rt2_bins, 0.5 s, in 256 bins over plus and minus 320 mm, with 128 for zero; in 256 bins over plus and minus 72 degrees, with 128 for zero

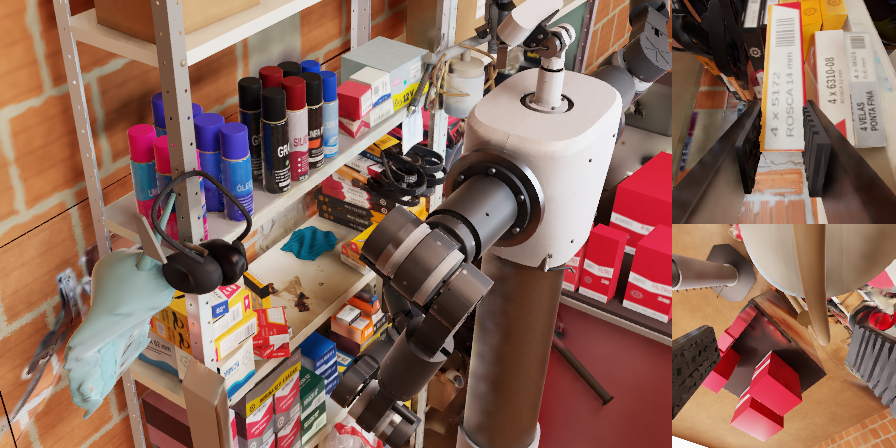R 338 -504 484, -2 0 -100, 65 -76 -1, 80. L 420 -138 81, 72 -70 -1, 0 1 -100, 21. Camera -511 1331 1360, 48 -67 -57, -81 -59 0

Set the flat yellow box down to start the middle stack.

0 128 128 128 128 128 128 0 130 176 118 128 128 160 233
